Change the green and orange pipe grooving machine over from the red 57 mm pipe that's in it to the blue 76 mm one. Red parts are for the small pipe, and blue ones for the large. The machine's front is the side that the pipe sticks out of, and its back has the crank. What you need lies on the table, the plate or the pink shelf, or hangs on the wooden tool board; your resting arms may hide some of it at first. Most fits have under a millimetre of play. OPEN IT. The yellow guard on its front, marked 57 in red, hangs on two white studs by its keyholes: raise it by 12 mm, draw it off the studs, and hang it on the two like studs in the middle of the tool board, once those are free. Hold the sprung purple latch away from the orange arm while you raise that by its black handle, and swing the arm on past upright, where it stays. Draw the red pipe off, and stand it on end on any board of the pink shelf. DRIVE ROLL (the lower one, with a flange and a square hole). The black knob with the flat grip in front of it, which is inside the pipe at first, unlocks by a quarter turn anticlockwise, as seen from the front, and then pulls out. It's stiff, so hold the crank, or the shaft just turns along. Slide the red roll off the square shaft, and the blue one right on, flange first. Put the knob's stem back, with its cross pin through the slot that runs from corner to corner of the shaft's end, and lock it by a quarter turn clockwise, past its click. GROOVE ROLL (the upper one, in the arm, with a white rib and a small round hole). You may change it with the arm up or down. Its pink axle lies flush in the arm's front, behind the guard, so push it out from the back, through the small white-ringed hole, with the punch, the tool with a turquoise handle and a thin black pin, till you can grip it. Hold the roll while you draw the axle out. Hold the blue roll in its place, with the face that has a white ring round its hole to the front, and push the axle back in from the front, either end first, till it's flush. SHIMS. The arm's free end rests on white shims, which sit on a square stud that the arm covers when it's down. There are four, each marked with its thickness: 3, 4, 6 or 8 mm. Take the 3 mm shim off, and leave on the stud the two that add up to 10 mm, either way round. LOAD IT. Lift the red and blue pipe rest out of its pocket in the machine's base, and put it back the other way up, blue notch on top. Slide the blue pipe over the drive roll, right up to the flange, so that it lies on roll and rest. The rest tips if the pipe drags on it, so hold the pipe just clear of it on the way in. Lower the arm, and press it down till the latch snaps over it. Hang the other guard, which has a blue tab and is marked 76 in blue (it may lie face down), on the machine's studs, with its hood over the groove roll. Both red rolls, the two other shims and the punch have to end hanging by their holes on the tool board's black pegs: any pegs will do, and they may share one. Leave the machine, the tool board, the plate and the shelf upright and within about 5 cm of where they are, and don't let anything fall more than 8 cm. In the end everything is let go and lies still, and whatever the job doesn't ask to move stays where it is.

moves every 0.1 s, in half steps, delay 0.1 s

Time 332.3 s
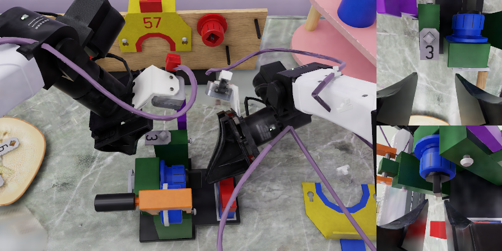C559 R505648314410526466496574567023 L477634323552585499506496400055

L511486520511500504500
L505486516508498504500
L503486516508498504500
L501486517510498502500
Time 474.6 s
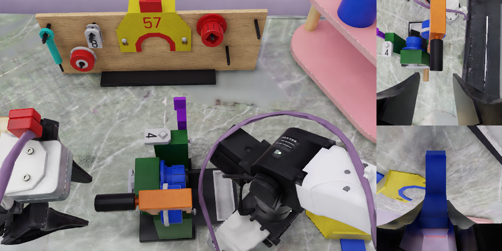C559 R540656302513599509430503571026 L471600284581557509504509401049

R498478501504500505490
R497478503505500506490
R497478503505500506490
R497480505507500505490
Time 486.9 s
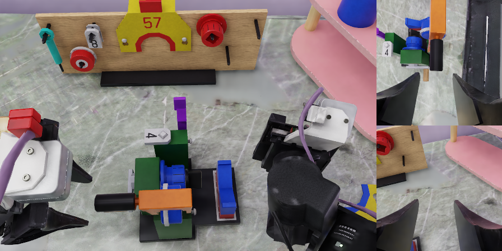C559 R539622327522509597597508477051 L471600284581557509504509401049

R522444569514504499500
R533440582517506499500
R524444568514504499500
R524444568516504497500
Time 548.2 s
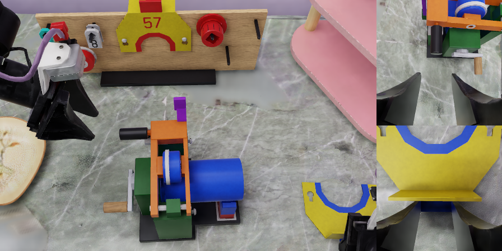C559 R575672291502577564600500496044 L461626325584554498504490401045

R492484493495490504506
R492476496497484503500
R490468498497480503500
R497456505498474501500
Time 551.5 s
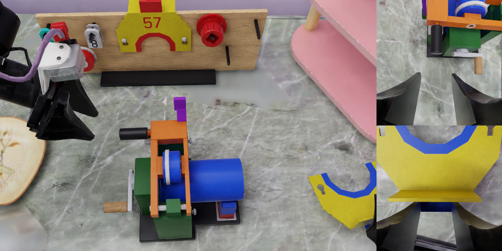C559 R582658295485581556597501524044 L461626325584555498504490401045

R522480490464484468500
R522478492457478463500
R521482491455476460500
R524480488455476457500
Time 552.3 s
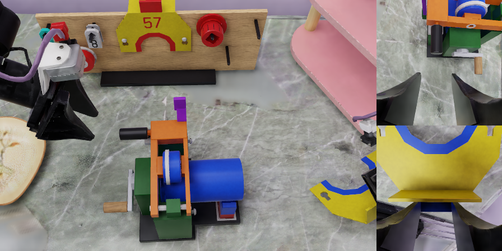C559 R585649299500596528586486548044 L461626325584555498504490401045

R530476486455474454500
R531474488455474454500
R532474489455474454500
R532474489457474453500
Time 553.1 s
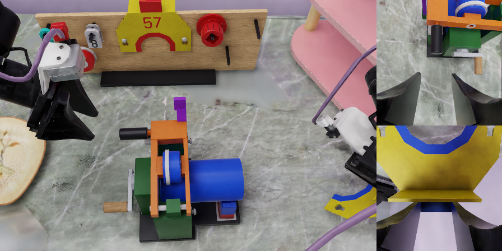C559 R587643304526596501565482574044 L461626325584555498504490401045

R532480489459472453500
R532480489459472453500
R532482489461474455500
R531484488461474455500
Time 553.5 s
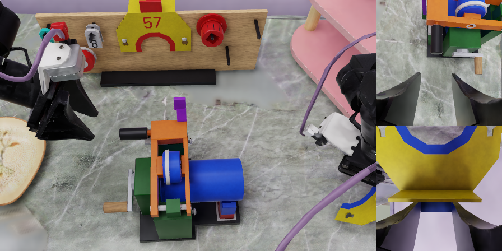C559 R588643306540591491554485583044 L461626325584555498504490401045

R531486490462474456500
R531486493465474456500
R529486497467474460500
R527486499470474460500
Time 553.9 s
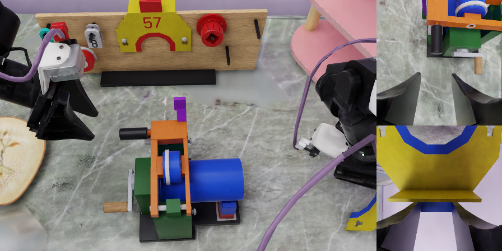C559 R589644307549586485546489588044 L461626325584555498504490401045

R527486496470474460500
R527490491469476461500
R527490489471480464500
R524492486475484469500
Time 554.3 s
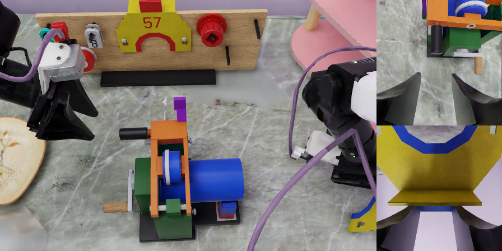C559 R590646308559579482538492592044 L461626325584555498504490401045

R521496485479486474500
R516500485478486476500
R516498485480488478500
R517498483480488478500
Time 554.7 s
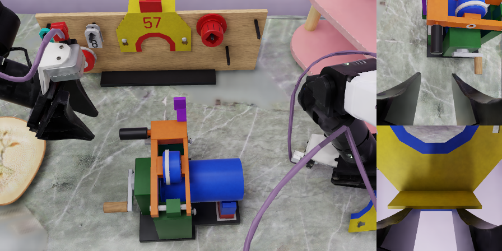C559 R590647309561577481536494593044 L461626325584555498504490401045

R518498481481490479500
R518498481481490479500
R518498481481492479500
R518498481481492479500
R516496482484492480500
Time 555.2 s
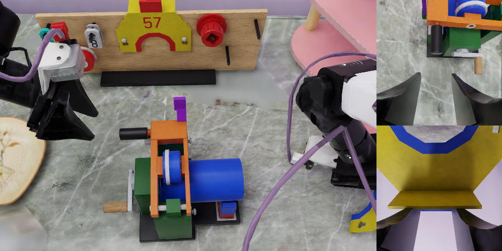C559 R590647309563575481534495594044 L461626325584555498504490401045

R513496484489494486500
R511496488494496489500
R508494494497498493500
R506496495498500494500
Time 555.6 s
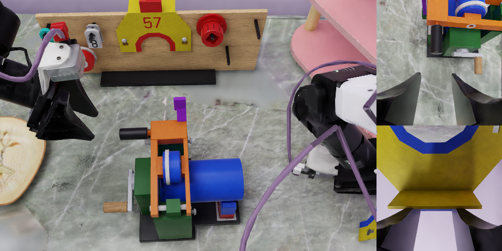C559 R592647307568570479531499595044 L461626325584555498504490401045

R503496495
R503496495
R503496497
hold
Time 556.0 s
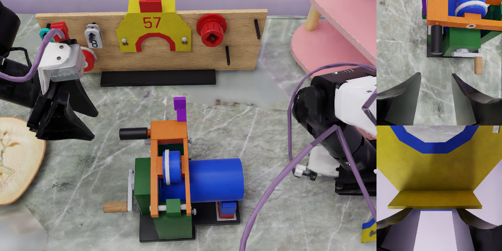C559 R592647307569569479531499595044 L461626325584555498504490401045

hold
hold
R479498499501504507500
R457496501500506516500
R438498512503506523500
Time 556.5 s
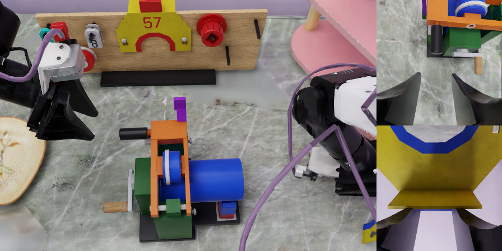C559 R592647307569569478531499595044 L461626325584555498504490401045

R425500522508504532500
R426498526512502534500
R435496524513500536500
R442496524513500536500
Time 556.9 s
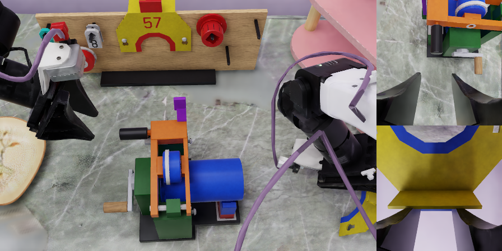C559 R584647309563575480531499595044 L461626325584555498504490401045

R446498523515500537500
R458496521514498530500
R456496522515498531500
R455496524516496533500
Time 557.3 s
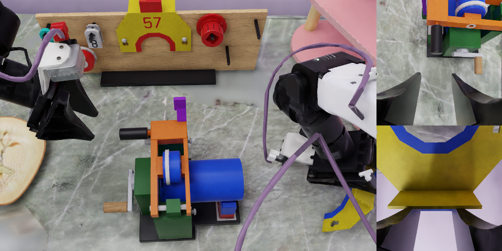C559 R579648310556581480533500594044 L461626325584555498504490401045

R455496524516496533500
R455498526518496535500
R453498528518496535500
R454498529518496535500
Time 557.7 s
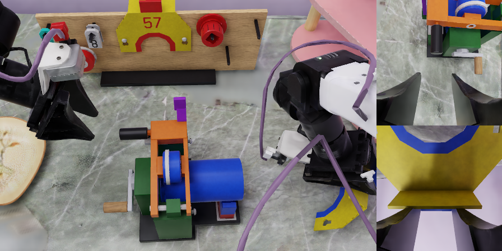C559 R577648310551584481533501594044 L461626325584555498504490401045

R457496530518496532500
R459496528517496530500
R459494528517496530500
R462494526517496527500
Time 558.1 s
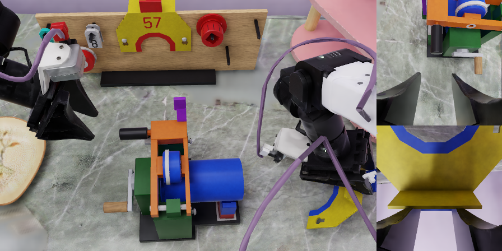C559 R575649311546587482534502594044 L461626325584555498504490401045

R465492526516496526500
R467492526516496523500
R470490524515496521500
R472490525514496520500
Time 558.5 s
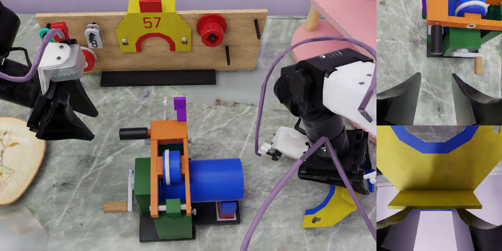C559 R574649311543589483534502594044 L461626325584555498504490401045

R475490523514496517500
R485490517510498510500
R493494508505498503500
hold
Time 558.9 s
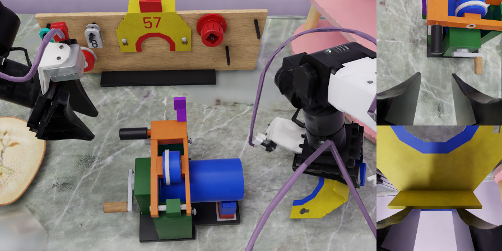C559 R570649314535593488533500595044 L461626325584555498504490401045

hold
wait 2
R527484491496494483500
R549470481492486468500
R563462480492482455500
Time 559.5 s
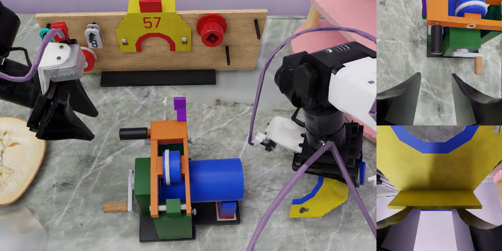C559 R570648314534593489532499595044 L461626325584555498504490401045

R570458479491478448500
R574462477490478446500
R575466475490480446500
R576472477490482446500
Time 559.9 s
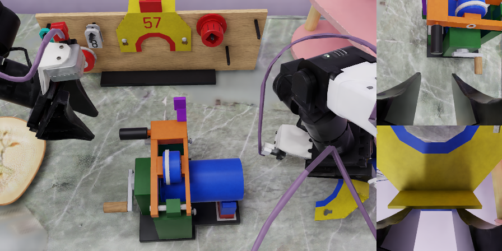C559 R577644314552585494522494597044 L461626325584555498504490401045

R576474480493482447500
R575482481492482445500
R573486485493482447500
R570490488494482448500
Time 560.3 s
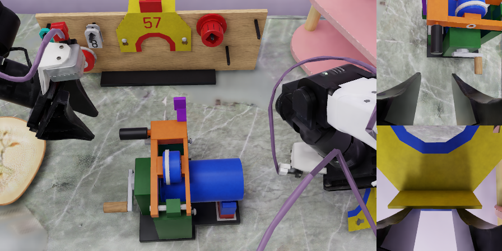C559 R586642311569572495513494599044 L461626325584555498504490401045

R564492490495482450500
R551490493496486460500
R546492494498488466500
R541492493498490468500
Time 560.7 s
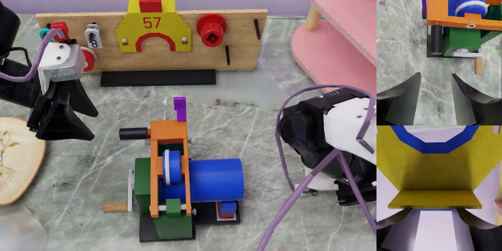C559 R591643309580560499505495600044 L461626325584555498504490401045

R541496487496492470500
R537494488494494474500
R532498489495494478500
R528500487492496481500
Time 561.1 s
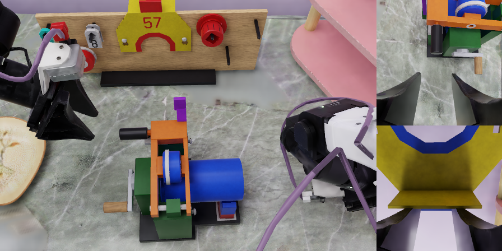C559 R595644308584554502502494600044 L461626325584555498504490401045

R526504484491496482500
R523502484490498485500
R523500487492498483500
R521498488493498485500
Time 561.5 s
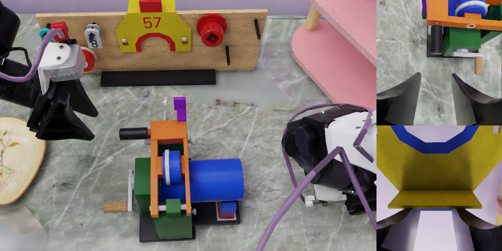C559 R596645307585552502501495600044 L461626325584555498504490401045

R520496489493498485500
R520496489492498486500
R520496489492498486500
R520494489492498486500
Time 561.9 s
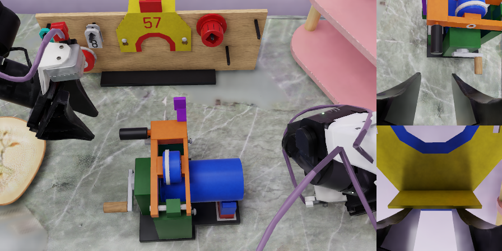C559 R596645307585552502501495600044 L461626325584555498504490401045

R518496491492498486500
R510496497494498489500
R504496499495498494500
hold
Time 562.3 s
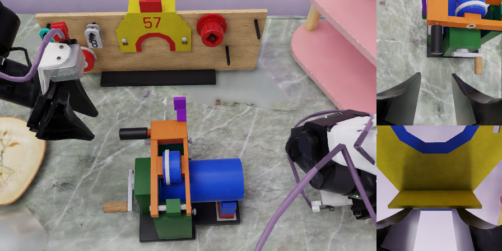C559 R598645306588548501500497600044 L461626325584555498504490401045

hold
hold
hold
hold
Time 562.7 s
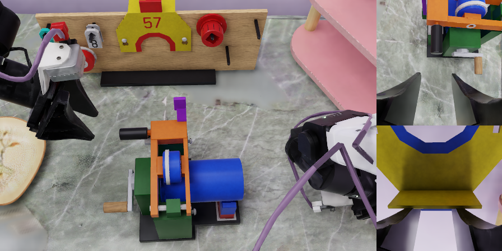C559 R598645306589546502499498600044 L461626325584555498504490401045

hold
hold
hold
hold
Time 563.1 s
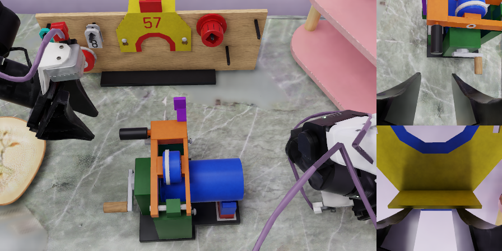C559 R599644306589546501499499600044 L461626325584555498504490401045

hold
R500508500
R500514500
R498518501
R497520503
R493518503
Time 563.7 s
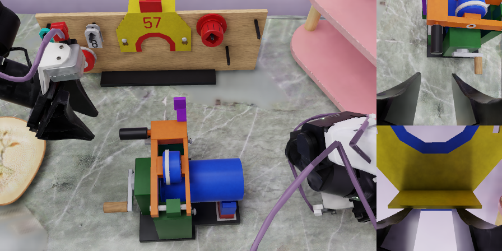C559 R599645305589545500499501600044 L461626325584555498504490401045

R491518502505500503500
R489518499508502504500
R485516497505504506500
R479516496503504507500
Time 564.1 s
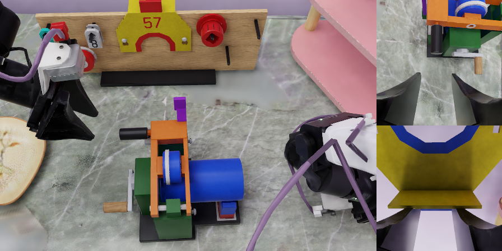C559 R599646305589545500500501600044 L461626325584555498504490401045

R473516499503504507500
R470514501502504509500
R473514501500504510500
R472514500502504512500
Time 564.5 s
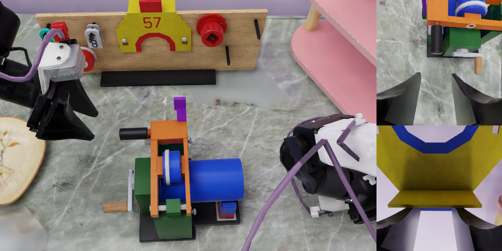C559 R597646305590543500500501600044 L461626325584555498504490401045

R470516498503504513500
R470516498503506513500
R469518500503506516500
R468518498504506517500
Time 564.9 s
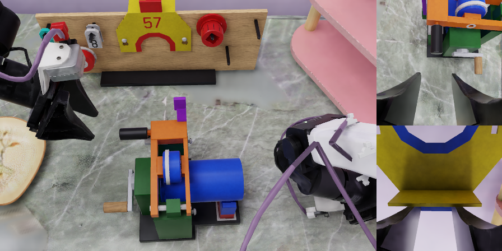C559 R595646305590543500499501600044 L461626325584555498504490401045

R468518498504506517500
R467518501505504516500
R467518504505502516500
R470518504504502515500
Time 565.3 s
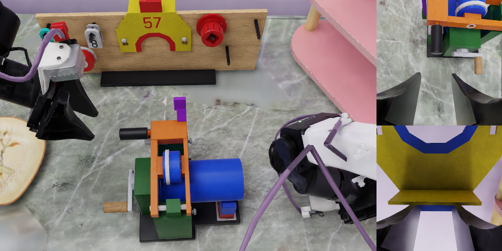C559 R593646305589545501499501600044 L461626325584555498504490401045

R474518503504502515500
R478516502503504513500
R481516502503504513500
R481516502503504513500
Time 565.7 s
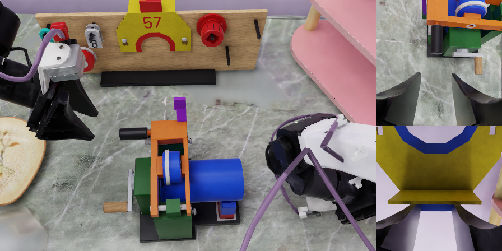C559 R592647305589545502498500600044 L461626325584555498504490401045

R481516502503504513500
R483516501504504512500
R487516500503504510500
R493514501503502507500
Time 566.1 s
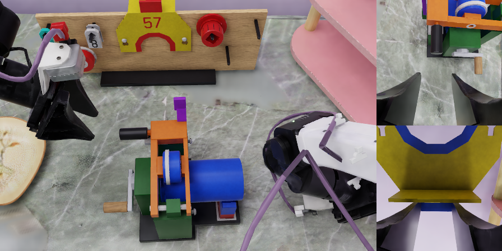C559 R590647305588547502498500600044 L461626325584555498504490401045

R496512501502502506500
R497512503504502505500
R497512503504502505500
R484516500503504510500
R470520498504506517500
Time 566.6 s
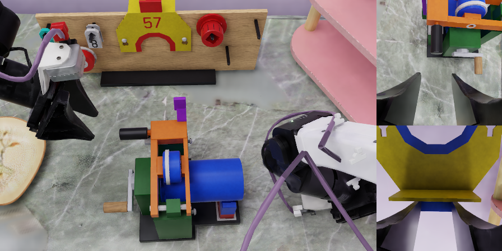C559 R590647305588548501498500600044 L461626325584555498504490401045

R458522498503506526500
R453522499501504530500
R455526498500502536500
R458528498500500538507
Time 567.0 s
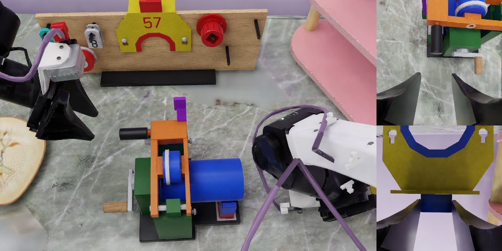C559 R584649306583556501499500600044 L461626325584555498504490401045

R463528499502500544500
R464528500502502550500
R465526505501502553500
R467524506502500550500
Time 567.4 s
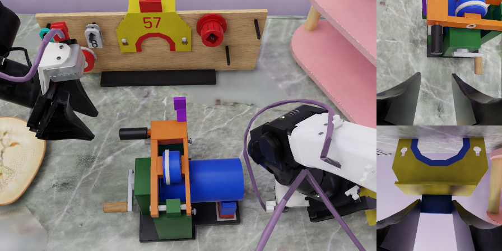C559 R579651305574568500499500600044 L461626325584555498504490401045

R475516507503498539500
R482514507502498537500
R487512506502498534500
R491508505503498529500
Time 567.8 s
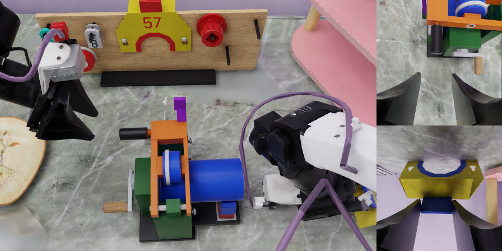C559 R573655305556583499499501600045 L461626325584555498504490401045

R491508502504498530500
R491510502502498532500
R494508499503498529500
R502504499504500527500
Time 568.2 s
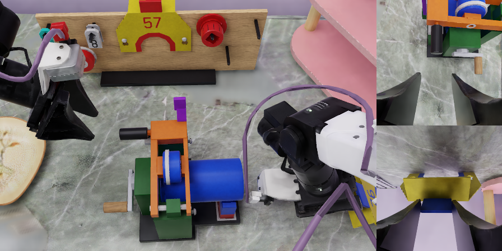C559 R571656305545589499499501600044 L461626325584555498504490401045

R507500497503502526500
R510500497504502520500
R510500497502502512500
R511502494
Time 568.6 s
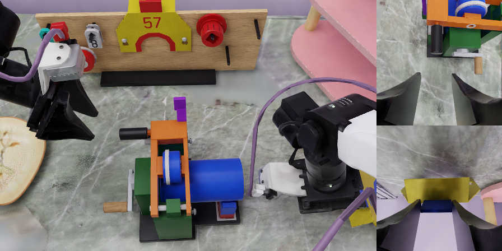C559 R570656306532595500500500600044 L461626325584555498504490401045

R511502494
R513502494
R513502494
R513500494
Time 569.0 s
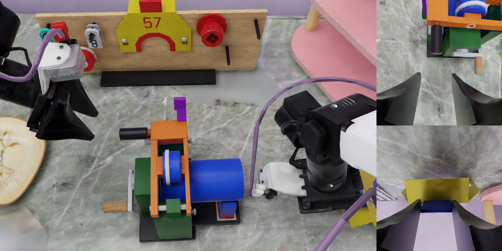C559 R569656306530595500499500600044 L461626325584555498504490401045

R512498496
R510498497
R506498498
R504498499
